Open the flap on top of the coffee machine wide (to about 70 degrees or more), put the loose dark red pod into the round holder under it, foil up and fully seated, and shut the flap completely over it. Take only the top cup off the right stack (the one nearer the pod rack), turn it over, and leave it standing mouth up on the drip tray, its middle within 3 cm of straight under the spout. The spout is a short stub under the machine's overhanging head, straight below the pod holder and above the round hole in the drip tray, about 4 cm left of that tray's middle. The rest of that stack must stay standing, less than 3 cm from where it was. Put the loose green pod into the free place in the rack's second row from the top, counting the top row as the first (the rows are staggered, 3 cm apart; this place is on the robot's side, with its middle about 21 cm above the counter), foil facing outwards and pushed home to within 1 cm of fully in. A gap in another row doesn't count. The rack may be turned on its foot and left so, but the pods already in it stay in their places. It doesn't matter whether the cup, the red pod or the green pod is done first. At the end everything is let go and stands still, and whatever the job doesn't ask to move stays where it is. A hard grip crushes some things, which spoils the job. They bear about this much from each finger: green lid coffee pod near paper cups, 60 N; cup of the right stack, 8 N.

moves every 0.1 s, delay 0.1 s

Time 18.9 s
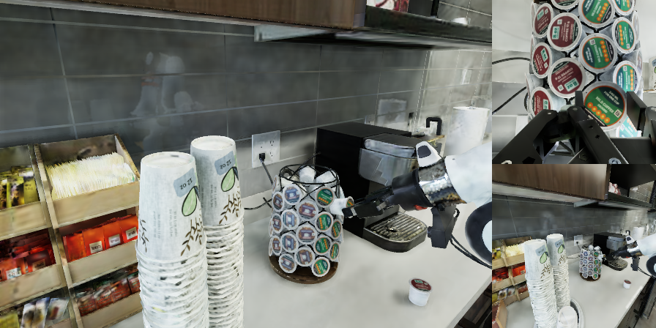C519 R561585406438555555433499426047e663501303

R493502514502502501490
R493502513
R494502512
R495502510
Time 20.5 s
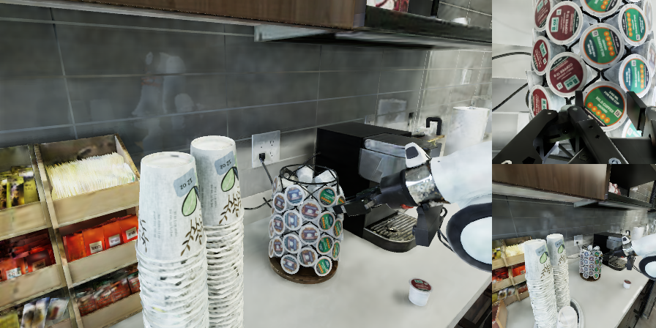C519 R558586411438553558432501427047e656500308

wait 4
R501501499500500501514
R501501499500500501510
R501501499500500501510
R499498498
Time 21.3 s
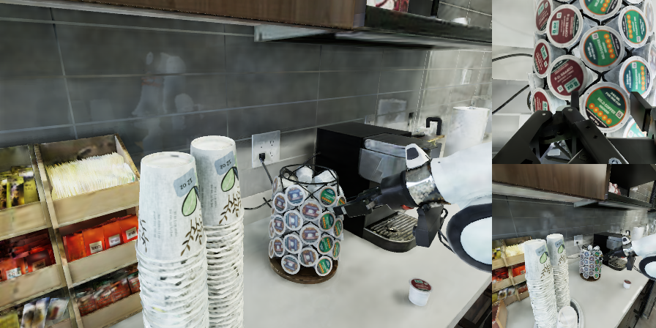C519 R559587411438554558432500427056e656500309

R498497498
R498496498
R498496498
R499496499
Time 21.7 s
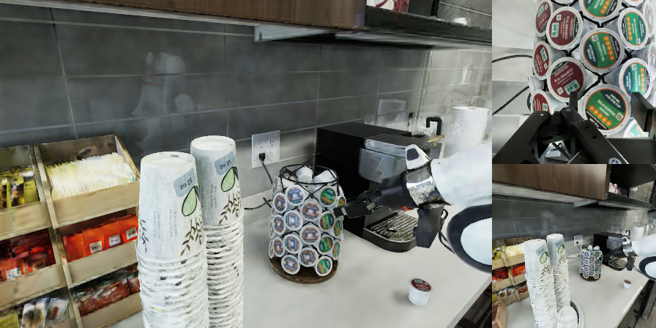C519 R559587411438554558432500427057e656500309

R499497499
R499498499
R499499498
R509494489499500499500
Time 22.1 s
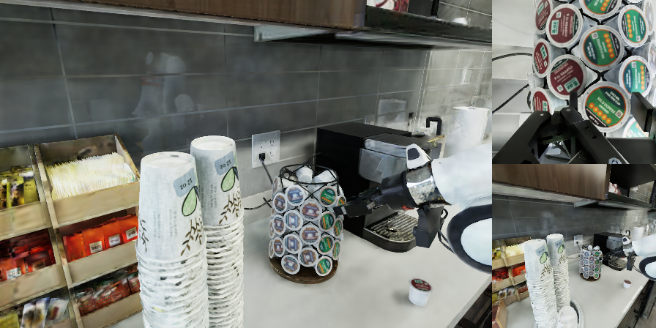C519 R558587411438553558432500427057e657500308

R520490479
R527472475494500493500
R532456473489499489500
R538452484491500490500
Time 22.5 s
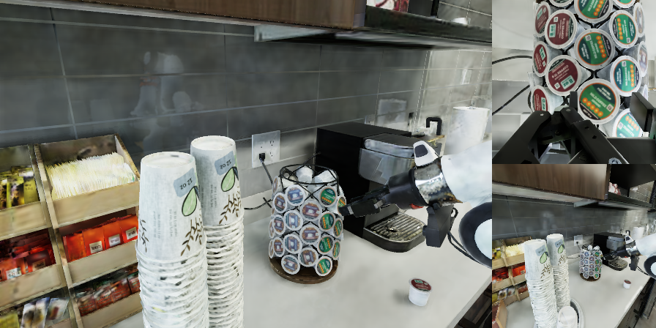C519 R561584406440557556431500427057e661500301

R546453494495501494500
R551465502497503496500
R540482503498502496500
R538487506498502496500
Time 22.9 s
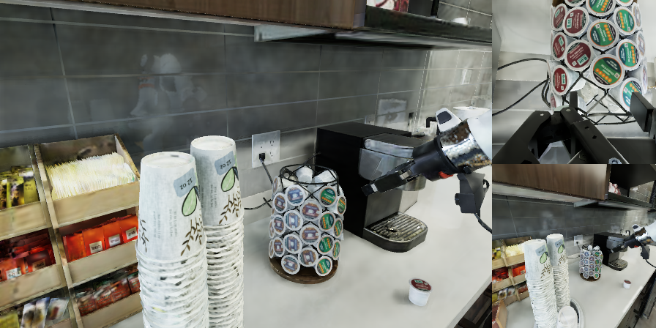C519 R573571404444563554430498429057e675504285

R539488509499503496500
R545487513500503496500
R539489512500503496500
R541490513501503497500
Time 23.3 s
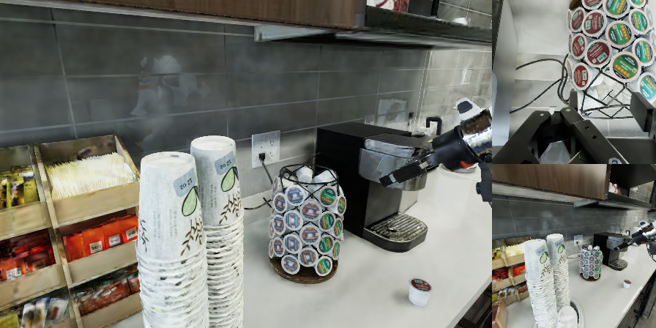C519 R583567406446563556427498432057e681508279

R544491515501503498500
R549491518502504499500
R541493515502503498500
R542494516503503499500
